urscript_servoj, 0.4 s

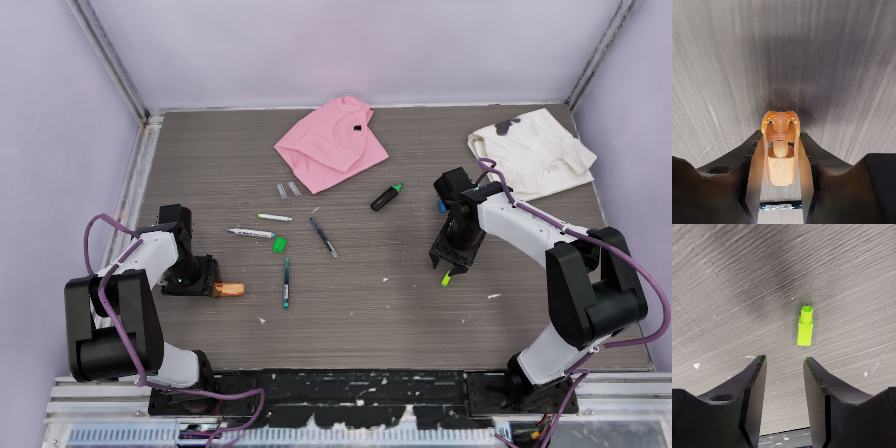R joints 21 94 59 -48 3 52, 254 -185 52, 13 -1 -99, -51 -86 -6, 30. L joints 8 84 41 -44 -4 -82, 222 310 22, 5 7 -100, 100 0 5, 25. Camera -159 15 966, 49 3 -87, 0 -100 -3
servoj([0.3692, 1.6402, 1.0212, -0.8391, 0.0609, 0.9098]) # right
rq_move(169) # right
servoj([0.1428, 1.4584, 0.7107, -0.7656, -0.0614, -1.4269]) # left
rq_move(183) # left

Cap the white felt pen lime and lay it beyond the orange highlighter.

servoj([0.3662, 1.6425, 1.0133, -0.8930, 0.0783, 0.9213]) # right
rq_move(166) # right
servoj([0.1547, 1.4672, 0.6913, -0.7774, -0.0848, -1.4197]) # left
rq_move(255) # left
